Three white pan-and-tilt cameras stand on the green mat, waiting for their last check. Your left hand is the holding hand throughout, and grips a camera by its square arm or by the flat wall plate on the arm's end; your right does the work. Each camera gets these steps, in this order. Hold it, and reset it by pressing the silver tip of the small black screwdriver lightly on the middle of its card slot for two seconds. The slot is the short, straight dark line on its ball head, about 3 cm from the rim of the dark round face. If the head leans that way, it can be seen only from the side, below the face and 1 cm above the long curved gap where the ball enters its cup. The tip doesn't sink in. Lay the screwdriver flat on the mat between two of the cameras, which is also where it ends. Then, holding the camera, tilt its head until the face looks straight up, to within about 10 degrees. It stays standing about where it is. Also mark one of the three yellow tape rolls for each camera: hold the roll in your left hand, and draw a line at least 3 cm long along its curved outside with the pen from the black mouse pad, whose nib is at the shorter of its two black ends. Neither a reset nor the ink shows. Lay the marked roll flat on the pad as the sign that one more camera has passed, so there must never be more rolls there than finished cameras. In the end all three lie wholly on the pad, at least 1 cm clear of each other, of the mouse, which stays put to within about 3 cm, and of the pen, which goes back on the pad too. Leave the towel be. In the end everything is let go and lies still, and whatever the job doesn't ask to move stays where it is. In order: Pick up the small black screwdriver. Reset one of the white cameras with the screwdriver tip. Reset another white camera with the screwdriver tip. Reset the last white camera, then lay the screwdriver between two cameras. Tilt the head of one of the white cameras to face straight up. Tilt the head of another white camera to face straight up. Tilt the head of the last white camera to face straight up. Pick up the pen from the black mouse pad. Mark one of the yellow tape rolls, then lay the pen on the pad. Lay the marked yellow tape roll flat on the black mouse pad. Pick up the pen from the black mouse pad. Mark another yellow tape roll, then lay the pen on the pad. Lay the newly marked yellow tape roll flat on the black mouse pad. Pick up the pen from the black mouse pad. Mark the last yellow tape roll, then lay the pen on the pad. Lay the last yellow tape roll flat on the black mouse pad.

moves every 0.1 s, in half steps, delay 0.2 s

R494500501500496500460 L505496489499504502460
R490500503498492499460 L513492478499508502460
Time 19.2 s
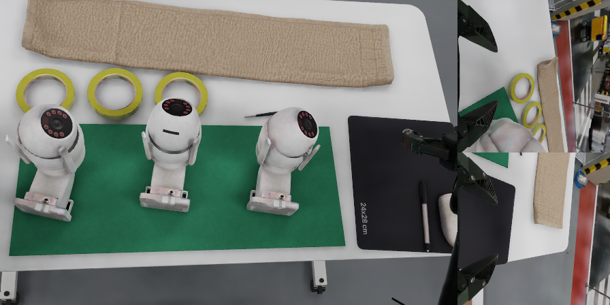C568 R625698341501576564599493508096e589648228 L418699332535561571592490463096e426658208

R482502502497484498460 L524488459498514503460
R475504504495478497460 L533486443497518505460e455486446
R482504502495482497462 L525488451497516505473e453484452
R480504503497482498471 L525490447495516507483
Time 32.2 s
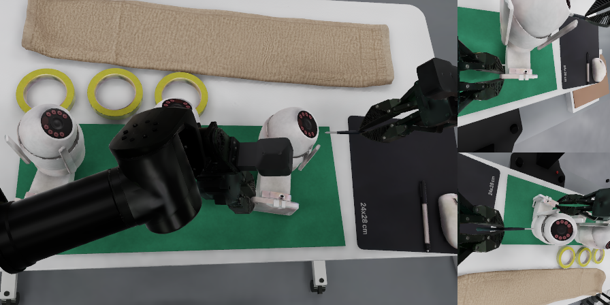C568 R584683329450586499487493599007e613617245 L537702299549587493489498401010e439638259

R496494502
R496492502
R498494503
hold
hold
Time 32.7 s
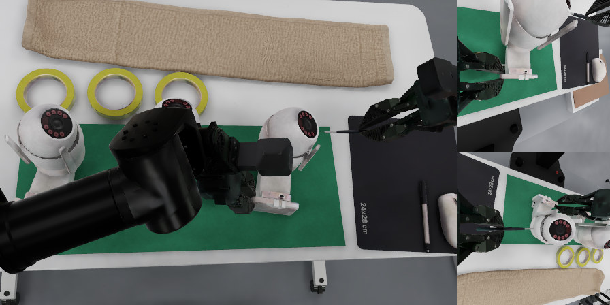C568 R584683329449586499487493599007e613617245 L537702299549587493489498401010e439638259

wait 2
R492498497
R487498494
R489500492
R491500491
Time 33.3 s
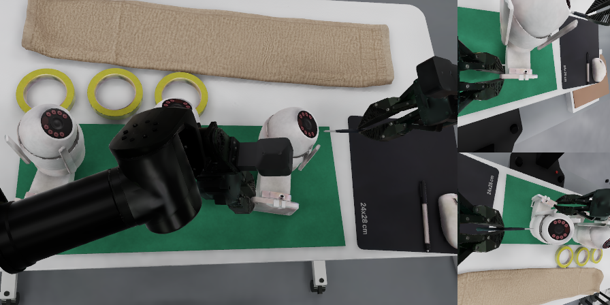C568 R583682329449586500486493599007e613617244 L537702299549587493489498401010e439638259

R490500493
R490500493
R495500494
hold
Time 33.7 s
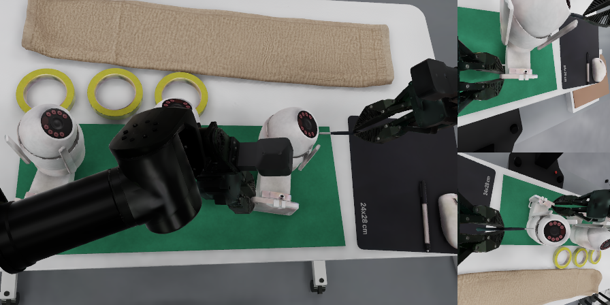C568 R580682328449586499486493599007e614617243 L537702299549587493489498401010e439638259

hold
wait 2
R497500500
R493500503
R493500503
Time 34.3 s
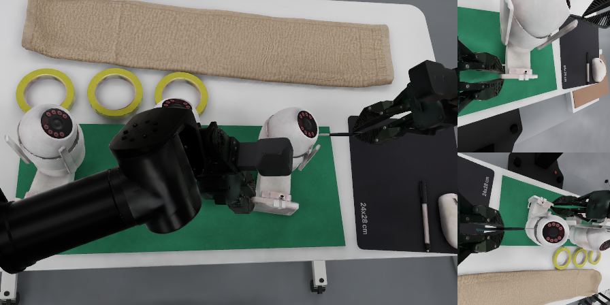C568 R580682328449586499487493599007e615617242 L537702299549587493489498401010e439638259

R493500503
R492500501
R492500501
R493500500
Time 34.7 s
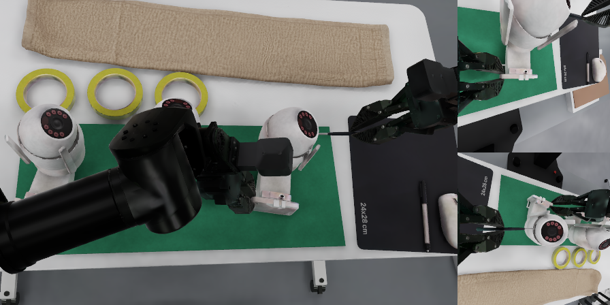C568 R579681328449586500487493599007e615617242 L537702299549587493489498401010e439638259

R491500499
R491500499
R500500500
hold
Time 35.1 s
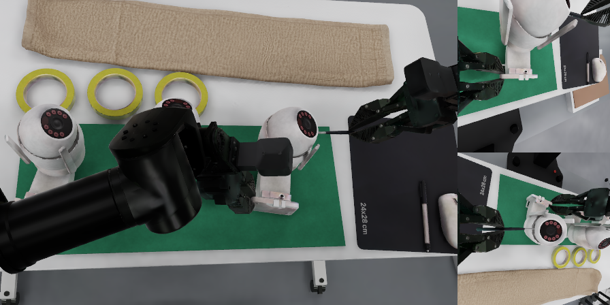C568 R578681328450586500487493599007e615617242 L537702299549587493489498401010e439638259

hold
hold
R496500499
R496500499
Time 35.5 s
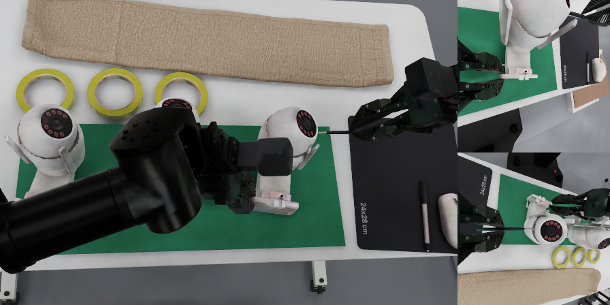C568 R578681328449586500487493599007e614617243 L537702299549587493489498401010e439638259

hold
hold
hold
hold
hold
R496500499
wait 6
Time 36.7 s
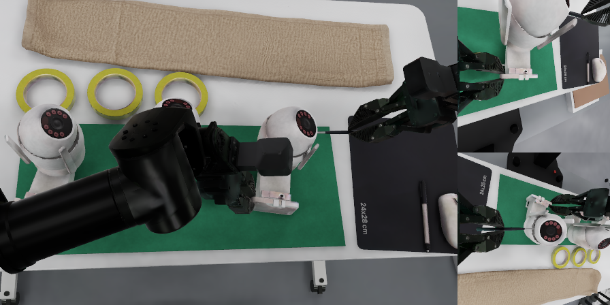C568 R578681328450586500487493599007e614617243 L537702299549587493489498401010e439638259

hold
hold
hold
hold
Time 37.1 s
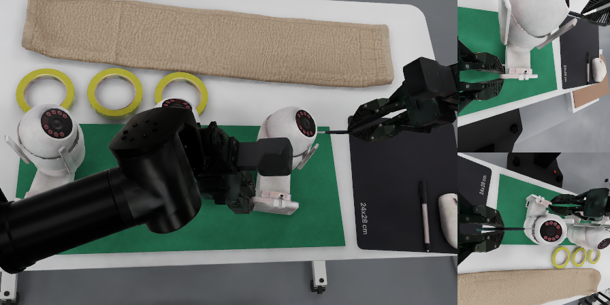C568 R578681328449586500487493599007e614617243 L537702299549587493489498401010e439638259

hold
hold
hold
hold
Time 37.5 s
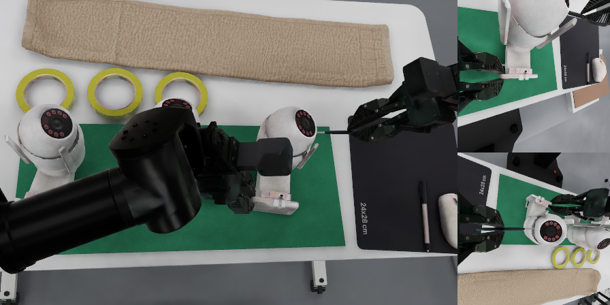C568 R578681328449586500487493599007e614617243 L537702299549587493489498401010e439638259

hold
hold
hold
hold
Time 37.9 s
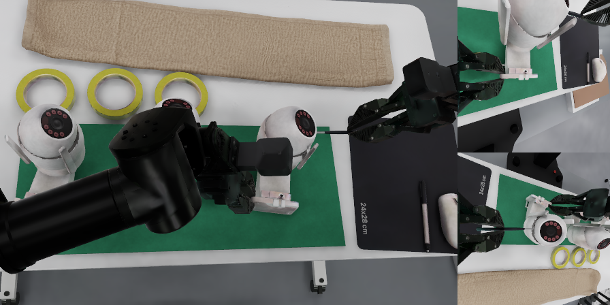C568 R578681328449586500487493599007e614617243 L537702299549587493489498401010e439638259

hold
hold
hold
hold
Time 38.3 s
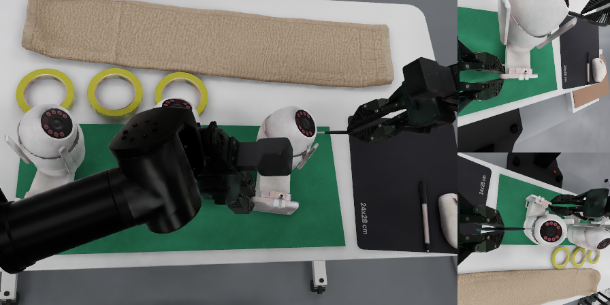C568 R578681328449586500487493599007e614617243 L537702299549587493489498401010e439638259

hold
hold
hold
R502500501
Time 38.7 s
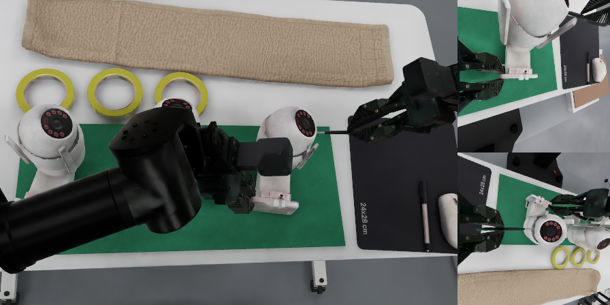C568 R578681328449586500487493599007e614617243 L537702299549587493489498401010e439638259

R504500501
R514502500
R523502502500502500494
R528496502495508504494
R527488500491510506494
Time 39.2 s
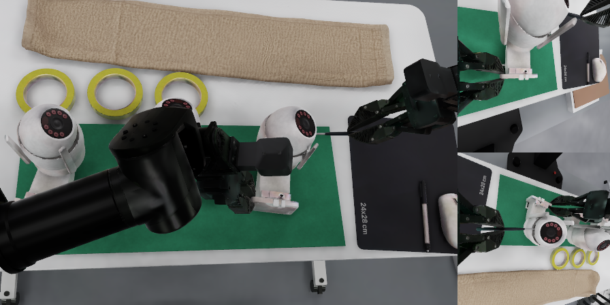C568 R579682328449586499486493599007e614617243 L537702299549587493489498401010e439638259

R517476497486516512494 L497492500500500500524e490488510
R506466495480520518494 L494486501500500500524e485484514
R500462493478520521494e505482506 L487480501502500501521
R496460492477522523494e509480504 L484480498502500501509
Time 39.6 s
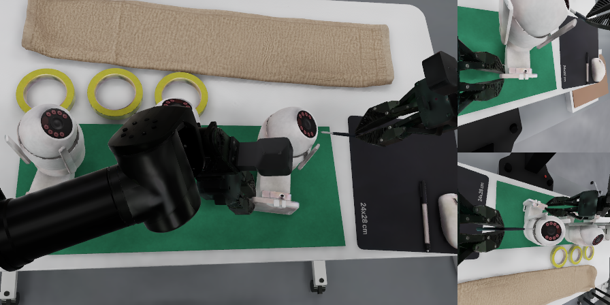C568 R580678325440580494495504600007e614616243 L537700299549587493489498401025e438637260

R499462487475522519494 L485478497
R498462486476520520494 L485476497
R494460488477520523494 L482470495
R496462488475522522494 L480468491500500503500
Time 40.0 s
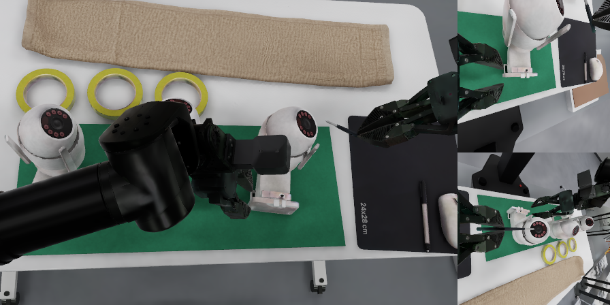C568 R577669322425565490508524597007e616614243 L534695298549587494489499401033e434635261

R493464485473522520494e514480490 L478464489
R492462484473522520494e516478487 L479462488
R481470482473520518494 L476466488500500503500
R467476481473520518494 L474468489e478478514
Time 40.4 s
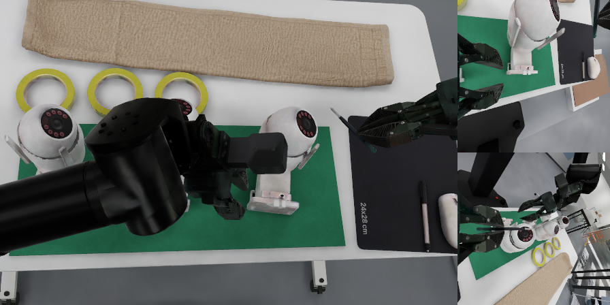C568 R573662318414551490515542589007e617613242 L530689296548588494489499401033e431633262

R451484480472518515494 L471472489500500503500
R445490478472516512494 L467476494
R460494484480510508494 L479484492
R460496487481510506494 L479486492500500503500
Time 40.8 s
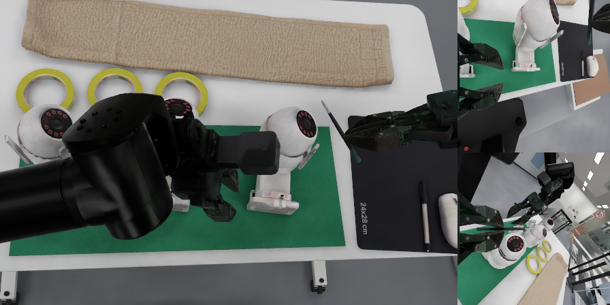C568 R562659314408538492519562576007e618612239 L525684294546589494489499401033e427630264

R446494486477514508494 L471486492
R453494484480512508494 L475488494
R456494483480512508494 L471494496
R446494484476514510494 L467496499
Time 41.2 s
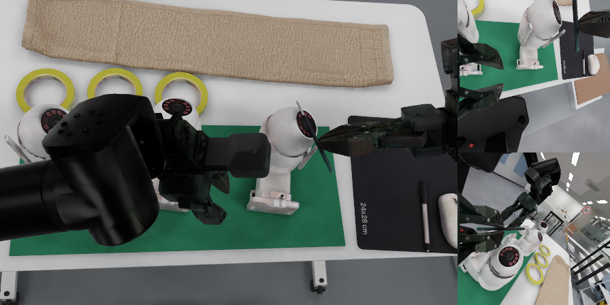C568 R552657310405531494520574565007e618614237 L521681293545589494489499401033e423628263

R453496484480510508494 L468498500
R454496485480510508494 L470498498499500502500
R444492485476514510494 L466498496
R452496485480512511494 L471498499
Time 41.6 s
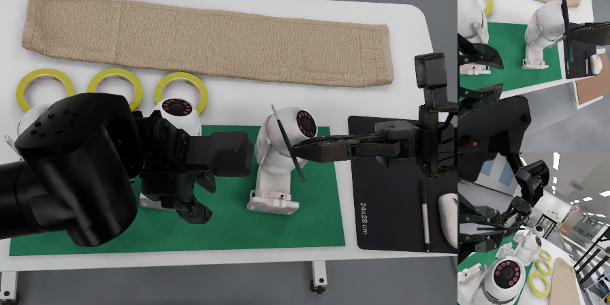C568 R541656307403524498519584550007e617618235 L515681292545589494489499401033e417628262

R454496485480510511494 L467500501
R446496484476514510494 L461504499
R453496484480510508494 L464506502
R454496482479510509494 L466504500499500502500
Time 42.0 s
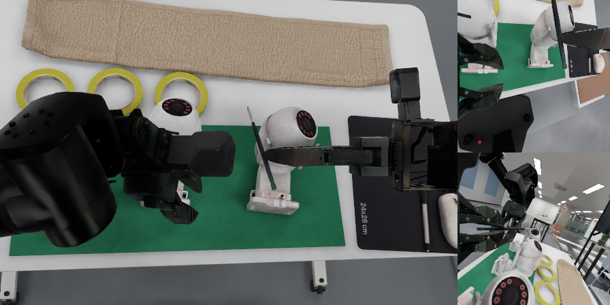C568 R529655304401515504516593534007e615624232 L508681293545589495489500401033e412627260

R444494485476514510494 L461504499
R452500481479510509494 L464504502
R453500484477512508494 L464506502
R443498487471516509494 L459508503
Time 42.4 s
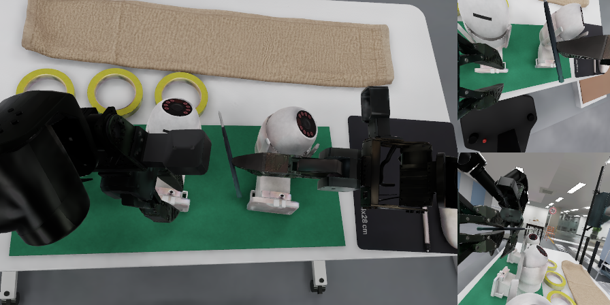C568 R518653300401509509510598518007e612630228 L501682293544590494488500401033e406625257

R459504481480510508494 L468508504
R468508487478510504494 L469508505
R465504497472516502494 L462508505
R463504493466518503494 L453512511
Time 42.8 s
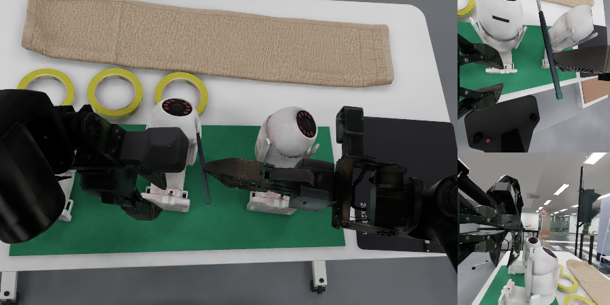C568 R509652299402506518506600500007e610633221 L496683294544589494488500401033e400624254

R469508495466520503494 L459512510
R472508498464520502494 L465514512498500499500
R471506496466518500494 L469514512
R472504498470518501494 L472514512
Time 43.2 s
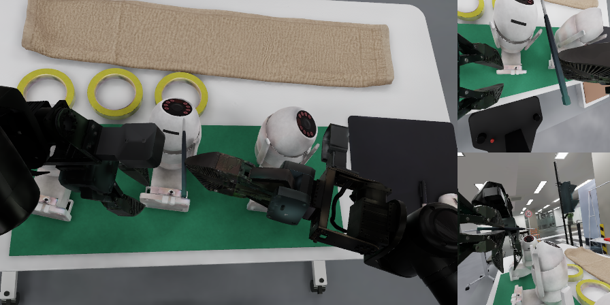C568 R502652299405509531501597475007e610635215 L488685296545589494487500401033e396623250

R477502498474516502494 L479512509
R481504496479512502494 L484508506498500499500
R484502498483508500494e482516480 L489506505
R486504500483508500494 L491506506
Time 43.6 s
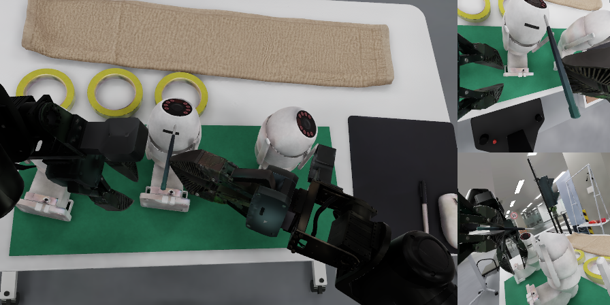C568 R497652300409514540495590457007e608637208 L484688298545589494487500401033e394622249

R489498505484510501494 L494506505
R493500503491506499494 L495504504
R494500501496504499494 L495506504498500499500
R496504502493506500494 L494508505
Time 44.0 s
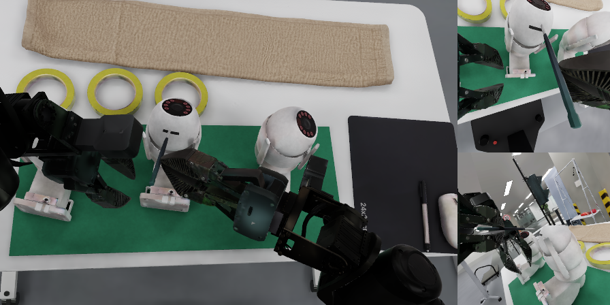C568 R494652300412518543492585447007e605639205 L483689300545589494487499401033e393622248

R497504500 L492506504
L494502501
hold
R503504500
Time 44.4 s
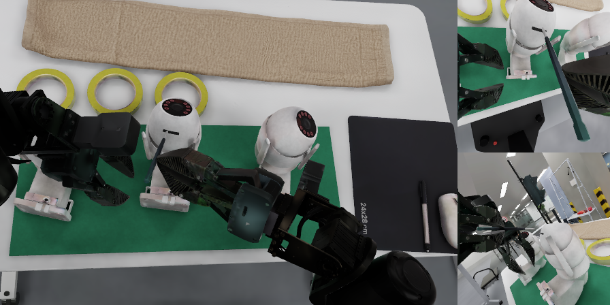C568 R493652300413519545490583445007e604640204 L483689300546589493487499401033e393623248

R503504500
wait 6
R499504502 L504506498
R500506503 L507512497498498499500
R499508504 L514522498500496500500
R498508503 L517528497500494500500
R498506503 L516524494
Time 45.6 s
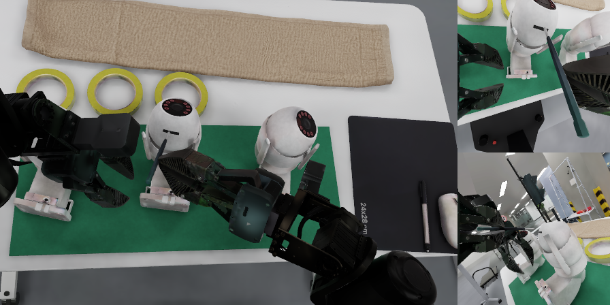C568 R494654301413520545491583445007e604640204 L483692300546589494489498401033e394624248

R498504503 L511522495
R498502503 L511518498
L511516498
R497500500 L511514498
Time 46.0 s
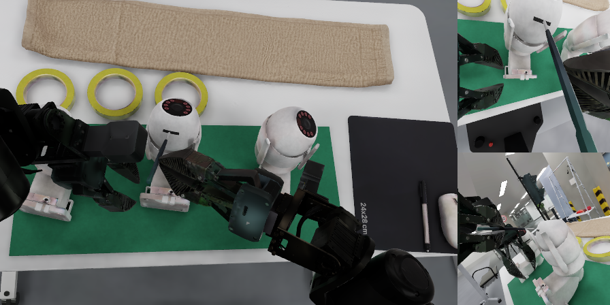C568 R494656301413520545491583445007e603640205 L485696300546588494491498400033e396626248

L508514499
L508514499
R497498500 L508514499
R497498500 L506508499500500500467
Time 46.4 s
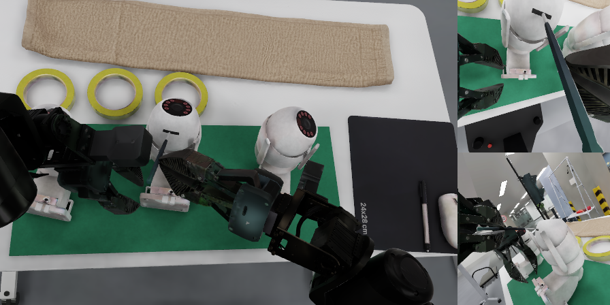C568 R494656301413520545491583445007e603640205 L487698299546588494491498400033e397627248

L504504501500500500467
L503500502500500500476
L503500500500500500490
L503500500502500501490
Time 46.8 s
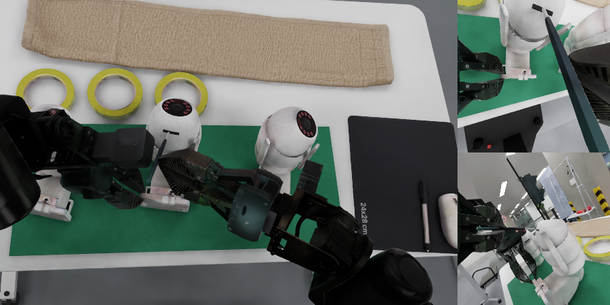C568 R494656301413520545491583445007e603641205 L487699299546588494491498400010e397628248

L503500500502500501490
hold
hold
hold
